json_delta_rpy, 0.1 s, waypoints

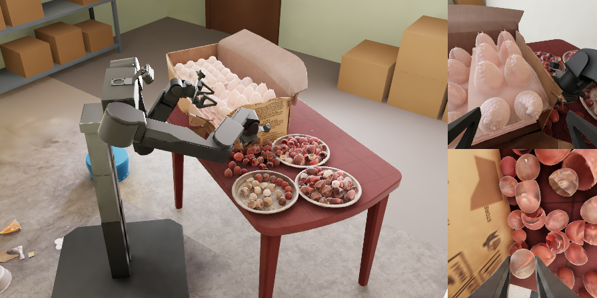R 487 144 73, -9 33 -94, 20 -92 -34, 27. L 360 240 264, 93 1 -37, 0 -100 -1, 99. Camera 172 -1542 1217, 11 82 -56, 99 -13 0

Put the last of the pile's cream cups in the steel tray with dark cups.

{"right": {"position": {"x": 5.2, "y": -4.9, "z": 3.5}, "rotation": {"roll": 0.6, "pitch": -0.2, "yaw": -0.6}, "grip": 0.21}}
